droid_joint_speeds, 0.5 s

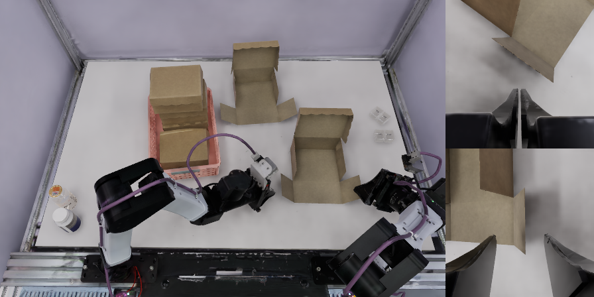R joints -53 58 25 -31 -52 -26, 203 -366 73, 78 27 -56, -2 -89 -45, 50. L joints -63 108 41 45 -3 -12, 212 -106 42, 46 -80 -39, -81 -56 19, 2. Camera -175 11 956, 50 2 -87, 1 -100 -2

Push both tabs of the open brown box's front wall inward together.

[0.04, -0.02, -0.05, 0.08, 0.03, 0.05, 0.41, -0.01, 0.02, 0.05, -0.03, -0.01, -0.01, 0.97]
